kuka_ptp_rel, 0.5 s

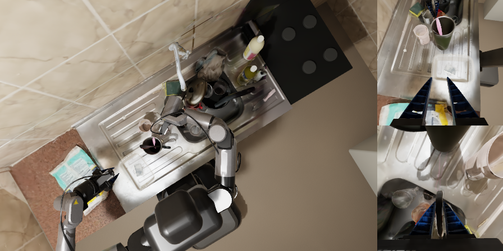R joints -90 -55 87 -74 73 -73 5, 439 -171 76, -8 13 -99, 84 54 0, 18. L joints -72 101 -63 -110 -46 -62 -29, 340 221 222, 10 -57 -82, -98 -17 0, 35. Camera 312 -216 1423, 3 -2 -100, -51 -86 0

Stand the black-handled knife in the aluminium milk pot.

R: PTP_REL {A1 -4.80, A2 -7.25, A3 -3.76, A4 -13.01, A5 -3.44, A6 2.20, A7 16.71}
R: GRIP(0.0)
